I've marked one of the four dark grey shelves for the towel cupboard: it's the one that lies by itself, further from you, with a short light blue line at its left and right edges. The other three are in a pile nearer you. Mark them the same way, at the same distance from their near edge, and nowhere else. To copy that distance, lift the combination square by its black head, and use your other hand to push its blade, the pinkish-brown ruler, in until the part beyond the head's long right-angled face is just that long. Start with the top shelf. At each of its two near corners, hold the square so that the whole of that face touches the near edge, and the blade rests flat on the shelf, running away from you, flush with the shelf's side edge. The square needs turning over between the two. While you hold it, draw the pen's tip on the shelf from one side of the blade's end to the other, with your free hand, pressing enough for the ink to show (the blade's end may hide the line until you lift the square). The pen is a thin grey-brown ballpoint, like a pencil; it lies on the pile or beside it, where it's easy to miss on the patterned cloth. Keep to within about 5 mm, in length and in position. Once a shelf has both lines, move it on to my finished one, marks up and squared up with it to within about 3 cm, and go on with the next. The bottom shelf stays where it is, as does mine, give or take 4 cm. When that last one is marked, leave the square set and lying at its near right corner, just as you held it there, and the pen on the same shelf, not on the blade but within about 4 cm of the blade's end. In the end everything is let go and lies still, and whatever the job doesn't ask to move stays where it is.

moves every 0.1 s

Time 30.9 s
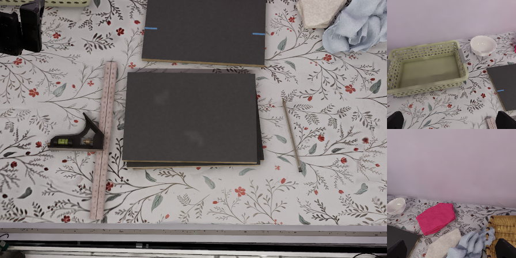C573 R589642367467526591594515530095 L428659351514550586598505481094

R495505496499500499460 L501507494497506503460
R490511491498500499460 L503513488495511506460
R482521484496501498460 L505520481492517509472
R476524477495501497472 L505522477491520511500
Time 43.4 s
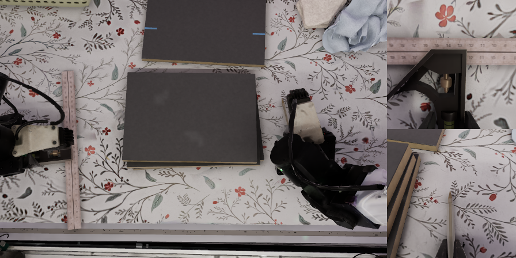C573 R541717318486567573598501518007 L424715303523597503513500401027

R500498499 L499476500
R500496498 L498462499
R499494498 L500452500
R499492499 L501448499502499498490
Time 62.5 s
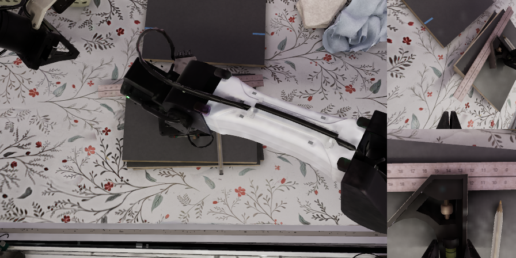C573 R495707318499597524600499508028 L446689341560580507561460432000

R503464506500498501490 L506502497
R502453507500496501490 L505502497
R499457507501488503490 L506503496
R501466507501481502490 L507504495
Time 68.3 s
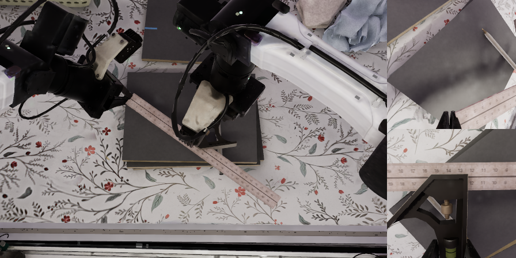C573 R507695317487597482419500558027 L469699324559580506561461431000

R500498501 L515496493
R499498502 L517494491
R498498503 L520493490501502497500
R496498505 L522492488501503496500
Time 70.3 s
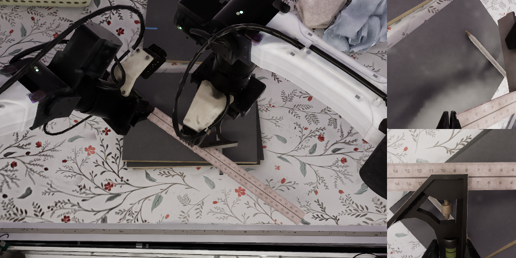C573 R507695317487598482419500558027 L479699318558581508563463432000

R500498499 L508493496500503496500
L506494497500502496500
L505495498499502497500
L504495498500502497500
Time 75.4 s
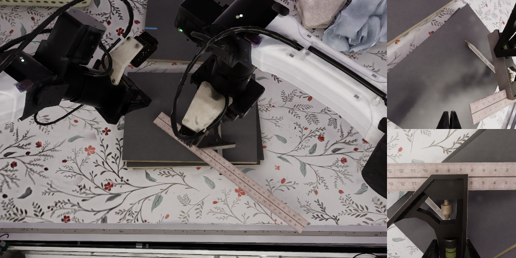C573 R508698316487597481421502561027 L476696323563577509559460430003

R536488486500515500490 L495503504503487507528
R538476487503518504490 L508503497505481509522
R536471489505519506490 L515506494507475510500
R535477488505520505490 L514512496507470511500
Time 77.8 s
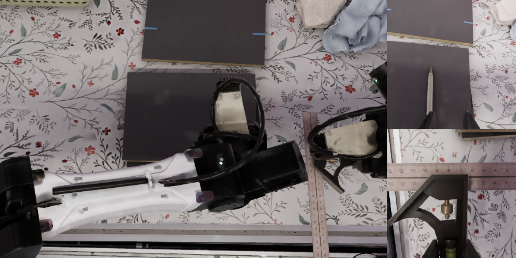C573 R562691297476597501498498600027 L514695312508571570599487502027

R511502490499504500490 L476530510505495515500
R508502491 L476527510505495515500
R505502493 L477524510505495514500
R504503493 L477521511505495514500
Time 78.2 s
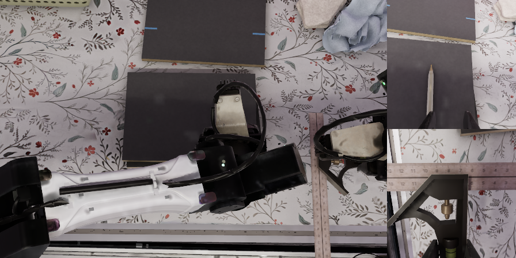C573 R564691296476597502501498600027 L514697312507571570599488502027

R504503493 L477519510505495513500
R504503494 L477519510505495514500
R503503495 L477519510505495514500
R502501497 L478517510505496513500
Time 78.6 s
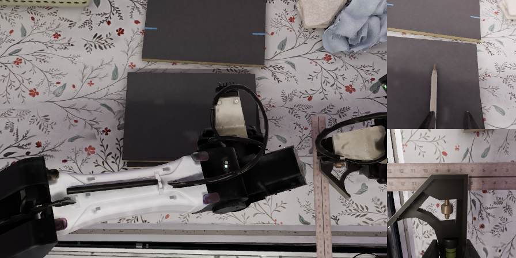C573 R565691295477597501501499600027 L512701312502571571600493504027

L481509508504497510500
L487500507504498506500
L492496504503499503500
L496497503
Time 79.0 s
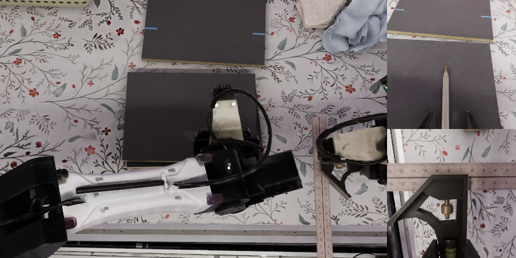C573 R565691295477597501501499600027 L509702313496568573600500505027

L497498502
L499498501
L500497501
L502496501
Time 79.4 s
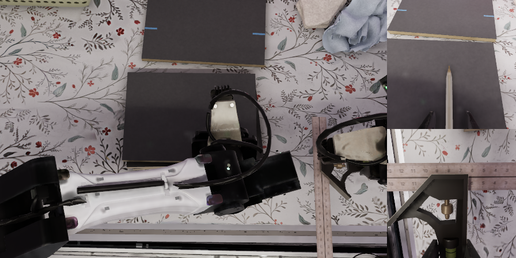C573 R565691295477597501501499600027 L508703314495568573600501505027

L502496501
L502496501
L502496501
L502496501
L502496500
L502497500
L502497500
L502497500
L502497499
L501498499
hold
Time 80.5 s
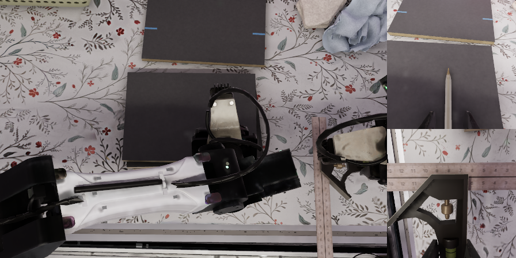C573 R565691295477597501501499600027 L508702314496567574600500505027

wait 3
L500507500
L499511501499499500500
L498514502
L498515502
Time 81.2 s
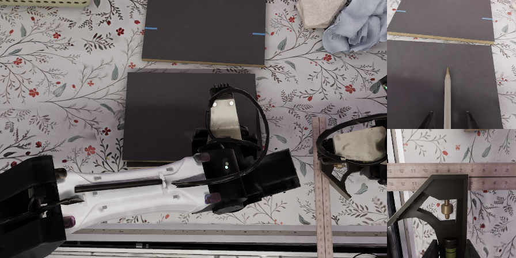C573 R565691295477597501501499600027 L508703314497567574600499505027

L498517502
L498518501
L499519500
L499520500
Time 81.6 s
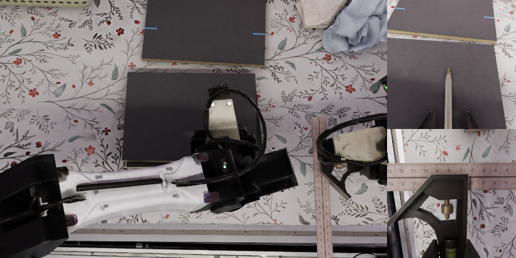C573 R565691295477597501501499600027 L508704315497567574600498506027

L499518500
L499517500
L498517499499499503500
L497517499499499503500
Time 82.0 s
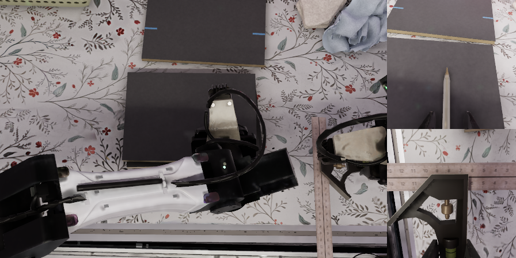C573 R565691295477597501501499600027 L508704315498567574600497506027

L497517499499499503500
L497517499499499503500
L497516499499499503500
L497515499499499503500
L498509500
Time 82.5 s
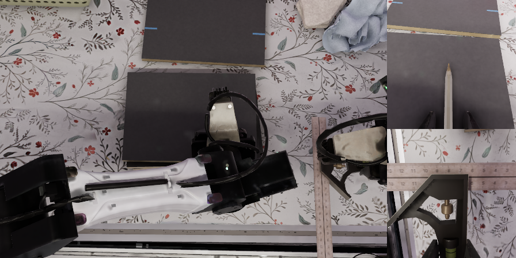C573 R565691295477597501501499600027 L508708315496568574600500506027

L499503500
hold
hold
L499501500499500500472
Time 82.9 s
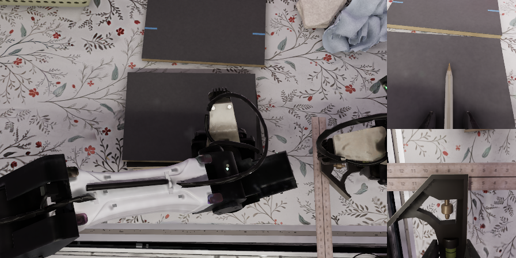C573 R565691295477597501501499600027 L508708315496567574600499507021

L499501500499500500472
L500501500499500501486
L500501499499501501494
L500501499499501500494
L500501499499501500494
L500490499
L500478499
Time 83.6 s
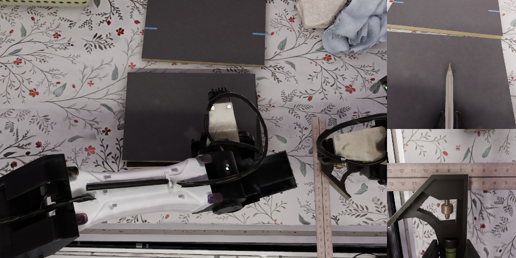C573 R565691295477597501501499600027 L508708315495568574600499507007

L498467499498502501494
L497456500498504500494
R491501500 L491455503496510500494
R481501499500499500490 L485454505494516499494
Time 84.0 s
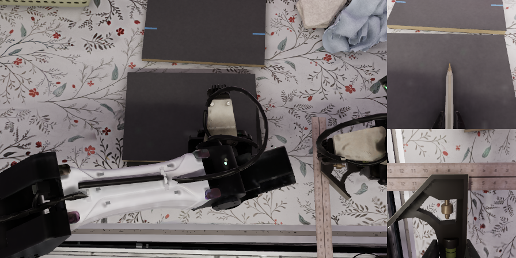C573 R564691294477597501501499600027 L505705314494572569600505503007

R468501500 L480457506492520498494
R456502503501500501490 L482464507491522498494
R462499508503502502490 L494472505494519497494
R458494514506504503490 L498479502494520497494
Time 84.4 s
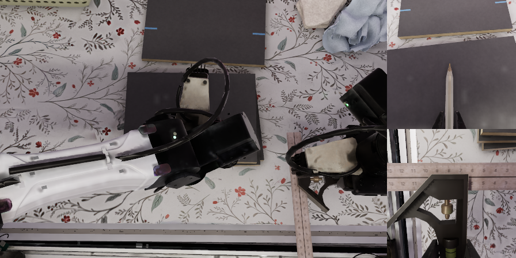C573 R555694290478597495496504600027 L496699316503580560599506488007

R455491517507504504490 L497482500494521498494
R455491516507503504490 L495481500494520497494
R452493516507503504490 L493475504495520496494
R451493516507504503490 L493473505495520495494
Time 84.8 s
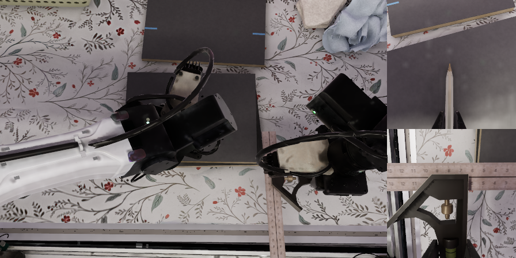C573 R544695290477597496496504600027 L491699316509586550596506472007

R453492516507504503490 L495475503496519496494
R449492516508504504490 L494477502495520496494
R449492516508504505490 L492478501494521497494
R452491515508504505490 L491480499495520498494
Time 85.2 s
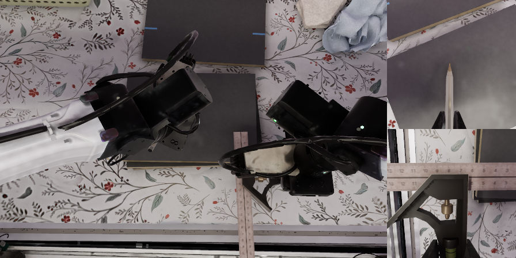C573 R532695290476597496496503600027 L486697318516590540591502458007

R448491515508504505490 L488479500494521498494
R446491515508504505490 L487480498494522498494
R450491515508503505490 L488482497494521499494
R447491514508503506490 L486482497494521499494
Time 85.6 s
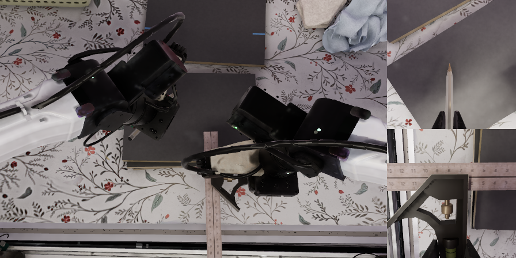C573 R520696290475597497496502600027 L481696319520594529584499445007

R447491514508503506490 L485482496494522499494
R450490514508503506490 L489480496495521498494
R446490513508503506490 L488476498495521497494
R445490512507503506490 L489474499495522497494
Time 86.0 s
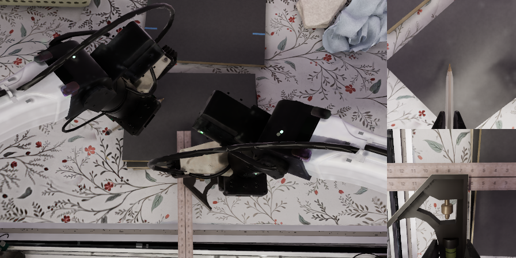C573 R508697291474597498496501600027 L474697319520597515575495434007

R449489512507503505490 L493472500496521496494
R448490510507502505490 L490473501495522496494
R450491508507502504490 L486478499492524498494
R459491508507502504490 L490482498494521498494
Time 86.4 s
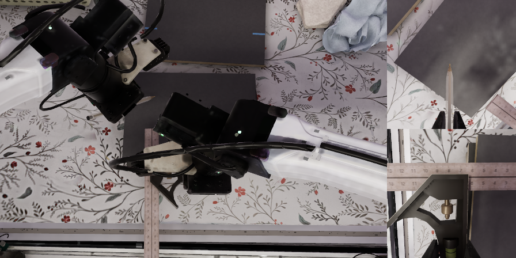C573 R495697291472596499495499600027 L469692321523597504564489424007

R461492508506503504490 L486487498492522499494
R465493508506503503490 L484489495490524500494
R466496510506503503490 L480488496488527500494
R469502509506503502490 L477487498487528500494
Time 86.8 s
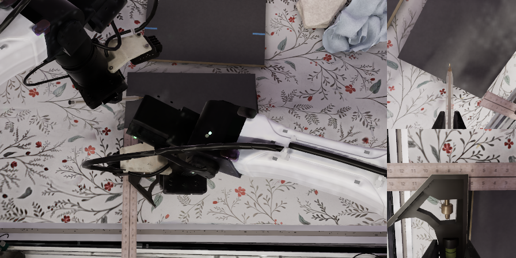C573 R487699292472596500495499600027 L462691323520598490550481415007

R480508509504503500490 L481495493488526500494
R487511512504504498490 L488502488490523499494
R489505512504504500490 L496502486493517498494
R490500513505503501490 L503503487496512497494
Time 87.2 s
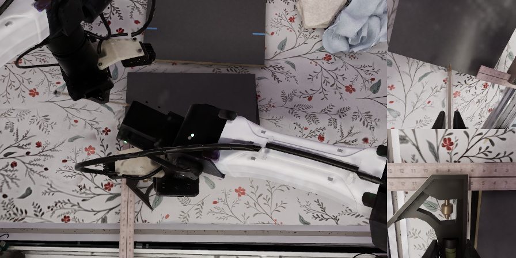C573 R486705291477597498496501600027 L458693322515596478535474410007

R490496513506503502490 L507504490498507496494
R489495513506503503490 L509506491499505496494
R489495512506503503490 L509508491499505497494
R489498513505503502490 L509504495500504496494
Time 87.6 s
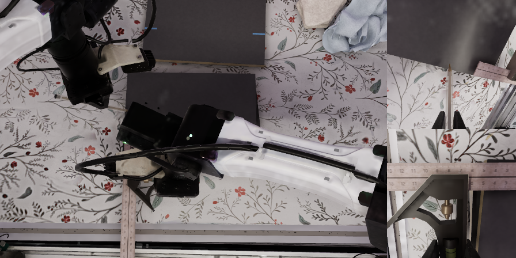C573 R486706291478597498496502600027 L457695321515596476534472410007

R490499513505503502490 L509501496501504496494
R490499513505503502490 L509499496501504496494
R491499513505503502490 L508498495500504496494
R491499514505503502490 L508497495500504496494
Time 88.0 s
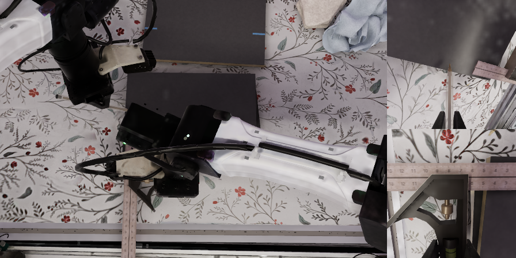C573 R486708291479598497496502600027 L458696321515596477533473410007

R491498514505503502490 L508497494500504496494
R490498513506503502490 L507497495500503497494
R490497513506503502490 L506497496500503498494
R491497513506503502490 L504496498
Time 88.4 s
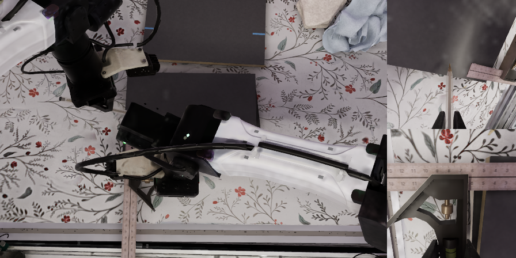C573 R486708292479598497497502600027 L459696320516595475530471409007

R491497513506503502490 L501497500
R491497513505503502490 L500497501
R491497512505503502490 L500497501
R493497509504502502490 L500497501
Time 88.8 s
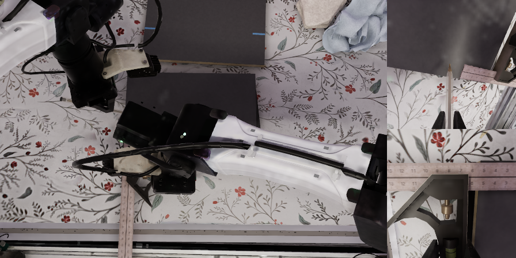C573 R485708294479598500498499600027 L460696320517595475529471409007

R495496506503501502490 L500497501
R496495503 L500497501
R496495501 L500497501
R497496500 L500497501
